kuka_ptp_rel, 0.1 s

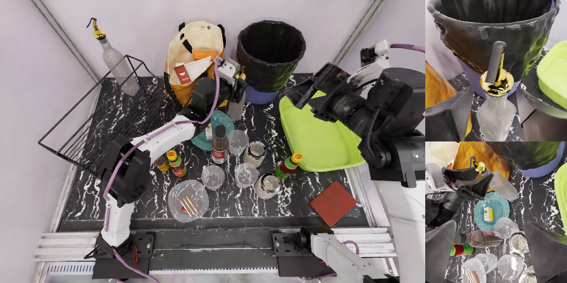R joints 2 67 83 -37 -13 30, 341 -233 384, 90 27 -35, 5 -85 -53, 86. L joints -37 128 99 29 4 0, 529 -102 235, 76 -65 0, -65 -76 0, 57. Camera 28 -13 780, 43 1 -90, -1 -100 -2

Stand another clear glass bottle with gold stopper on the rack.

L: PTP_REL {A1 -0.17, A2 0.02, A3 -0.03, A4 0.03, A5 -0.39, A6 -0.01}
L: GRIP(57.0)
